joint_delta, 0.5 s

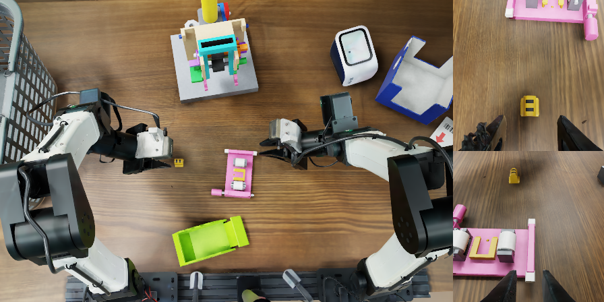R joints 10 106 45 -5 -57 -62, 302 -52 58, 7 87 -50, 100 -8 0, 20. L joints 8 106 59 -52 42 103, 288 178 61, -1 -69 -72, -100 3 -2, 38. Camera 44 41 903, 29 0 -96, -2 -100 0

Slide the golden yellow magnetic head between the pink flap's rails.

R500500500500500500499 L500503499500510507499
